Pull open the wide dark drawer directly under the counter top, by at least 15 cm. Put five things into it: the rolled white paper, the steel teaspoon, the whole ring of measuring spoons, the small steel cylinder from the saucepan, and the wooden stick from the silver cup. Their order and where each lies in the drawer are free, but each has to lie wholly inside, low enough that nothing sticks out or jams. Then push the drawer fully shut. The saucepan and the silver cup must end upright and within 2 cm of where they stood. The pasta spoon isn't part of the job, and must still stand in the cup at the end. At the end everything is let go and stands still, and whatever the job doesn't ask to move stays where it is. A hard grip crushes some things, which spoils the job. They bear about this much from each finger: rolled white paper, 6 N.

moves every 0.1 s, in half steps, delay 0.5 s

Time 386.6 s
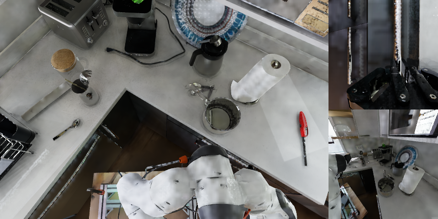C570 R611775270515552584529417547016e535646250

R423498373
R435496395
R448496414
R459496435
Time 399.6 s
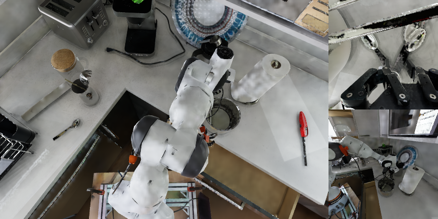C570 R560754372501600501450500586022e504640276

R500508503
R500508503
R500508503
R500508503
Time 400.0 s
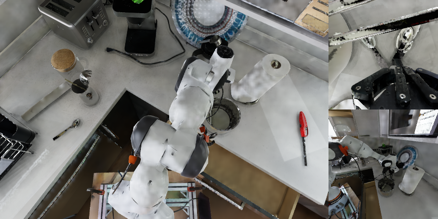C570 R559754371501600500450501586000e504640276

R500508503
R500508503
R500508503
R500508503
R500508503
R500508503
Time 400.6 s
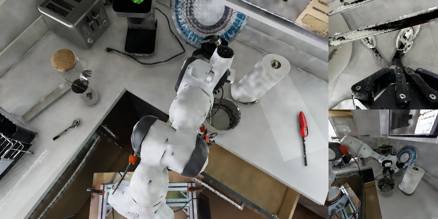C570 R559754371501600500450501586000e504640276

R500508503
R500508503
R500508503
R500508503
R500508503
R500508503
R500508503
R500508503
R500508503
R500494503
R500480503
R501480499501492501540
R503480497501486501540
R504480496501480501540
R505480494501476501540
R507480493503474500540
R509478492504472501536
R507480493506474500527
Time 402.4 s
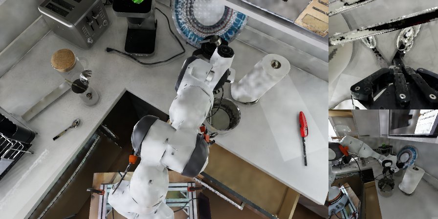C570 R559754371500600499448501586013e504640276

R505480491506476500517
R500492494506482500508
R500502497506486500500
R497508500506490500500
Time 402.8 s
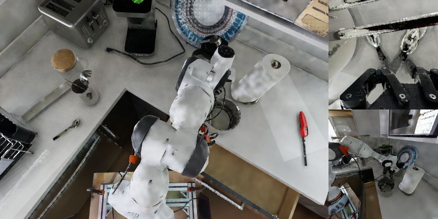C570 R560754370500600498438501579055e504640276

R502510504507494498500
R502506507507494498500
R503510508508496497500
R503510508508496497500
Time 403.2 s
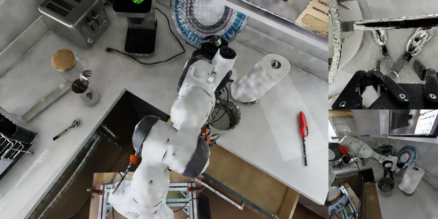C570 R560755368499600497433502574068e505640276

R502508507507496498500
R503508505507496498500
R502508504507496498500
R503508505507496498500
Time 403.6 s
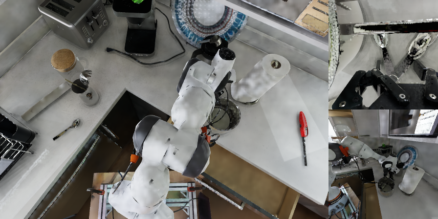C570 R560756368499600497433502574068e505641277

R503508505507496498500
R502508504507496498500
R502508504507496498500
R502508504507496498500
R502508504507496498500
R503508505507496498500
R502508504507496498500
R502508504507496498500
R502508504507496498492
R503506505507496498492
R502506504505496497479
R507506498505496497485
R507504498505496497460
R512506492503496497460
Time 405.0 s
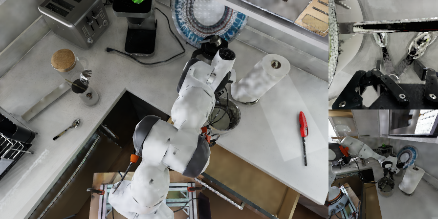C570 R560756369499600497432501574063e505641276

R512508492503496497460
R512504489503496497463
R500500500500500500473
R500500500500500500483
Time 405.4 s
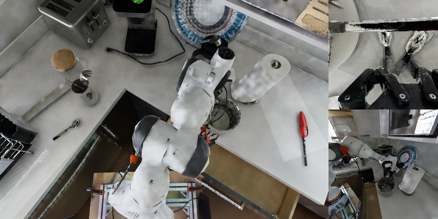C570 R559755370499600498432500573045e505641276

R500500500500500500483
R500500500500500500483
Re500500500
Re500500500
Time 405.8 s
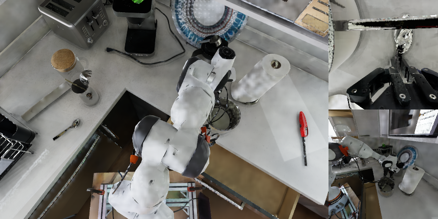C570 R560755370499600498432500574017e505640276

Re500500500
Re500500500
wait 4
R501482501500506500490
R502464504500512500490
R506448511501542499490
R513434522503570497490
R516420527504594496490
R516412527504606496490
R516388527511592494490
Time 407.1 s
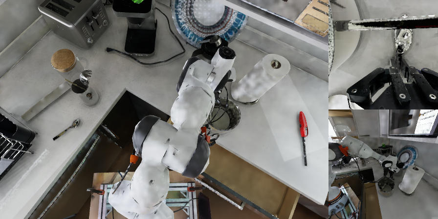C570 R559754369498600497436501577016e505641276

R514366526519576490490
R507354514523554489490
R497348500526538488490
R485368481523526489487
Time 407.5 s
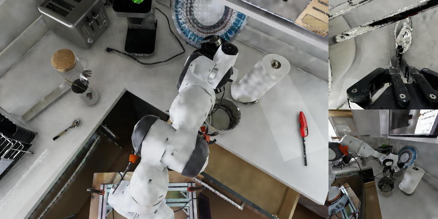C570 R561749372498600498469501595016e504640276

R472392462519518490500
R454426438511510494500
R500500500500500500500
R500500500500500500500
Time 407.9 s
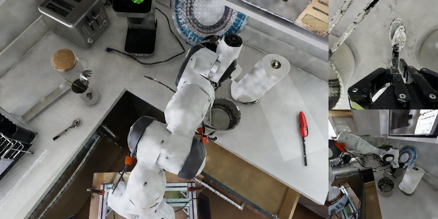C570 R564733377504600506501494600003e501637273

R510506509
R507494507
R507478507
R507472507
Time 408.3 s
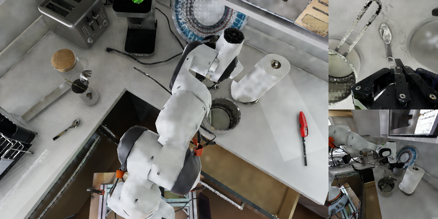C570 R559722373505599511508489599000e497632267

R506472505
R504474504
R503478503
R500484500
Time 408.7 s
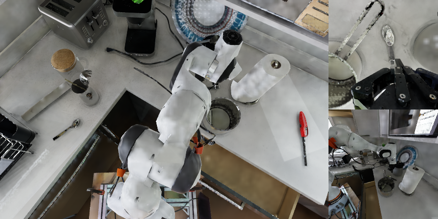C570 R560726374504600508508491599000e497633268

R497488497
R496494496
R496498496
R497502495
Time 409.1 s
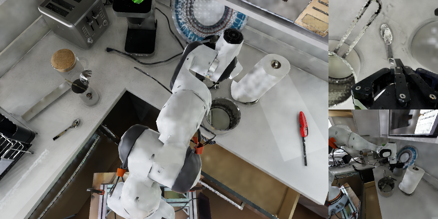C570 R561724375505599510508490599000e497633267

R497504495
R497504495
R497504495
R498502496
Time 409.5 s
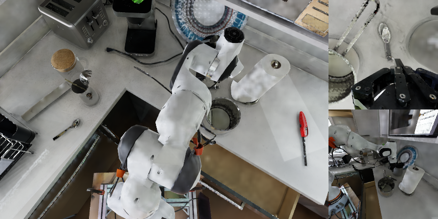C570 R561722375506599511508489599000e497632267

hold
hold
hold
hold
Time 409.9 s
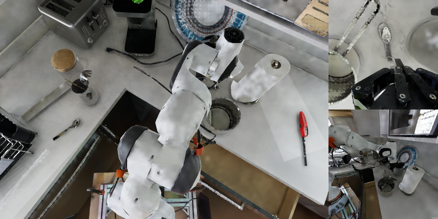C570 R561723375505599510508489599000e497632267

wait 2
R499506499e501500501
R496516496497500500500e502502504
R494520495e502502504
R496516496e502502504
R497510500
R500504503
R503502505
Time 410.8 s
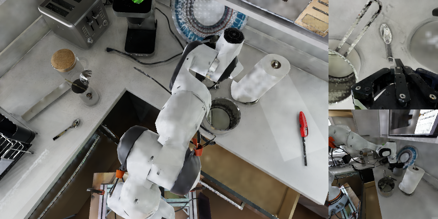C570 R560723374505599510508490599000e497632267

R503502505
R503502505
R503502505
R503502505
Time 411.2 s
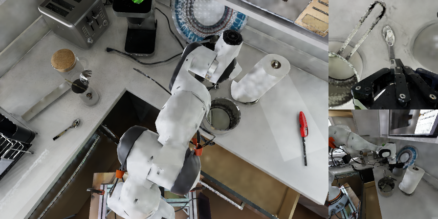C570 R559725373504600509508491599000e497632267

R503502505
R503502503
hold
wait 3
R504524504495494503536
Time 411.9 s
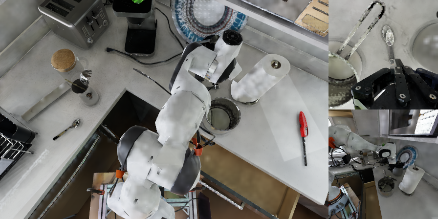C570 R560725373504599509508490599000e497632267

R510546506489486504536
R515578510485476505533
R521600516481470507523
R522606517483474507514
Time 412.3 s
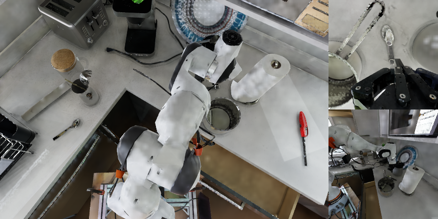C570 R559725373505599509507490599001e497633267

R522602517488482505500
R519586514492488503500
R516568515497492503500
R515548513
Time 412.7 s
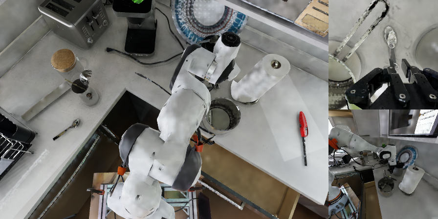C570 R559734373503600505500495600032e499635271

R513534512
R511528512
R509526511
R508518509
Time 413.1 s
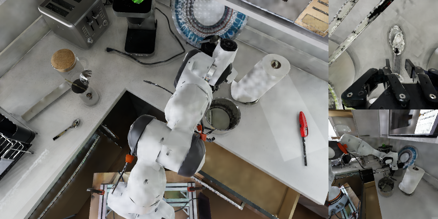C570 R561749374501600500494500600036e502640277

R508512509
R507506507
R507502507
R507502507
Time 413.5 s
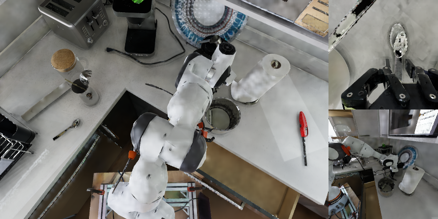C570 R561754374501600499493501600036e503642280

R506502508
R506502508
R503502508
R500502506
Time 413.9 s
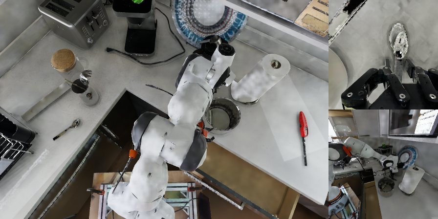C570 R561755374501600499493501600036e504643280

R499502504
hold
hold
R497500497
